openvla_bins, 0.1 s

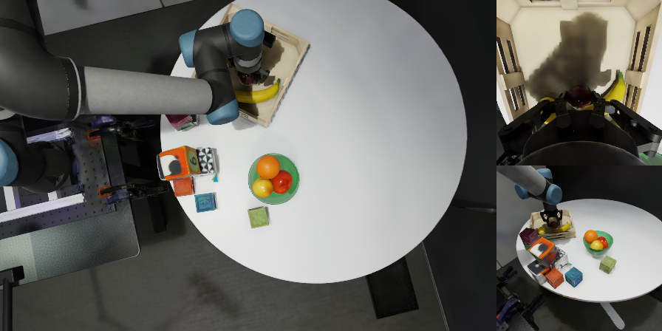R -3 -281 967, -1 9 100, 89 46 -3, 50. Camera 990, 0 -8 -100

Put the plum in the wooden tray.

128 128 127 128 128 128 200
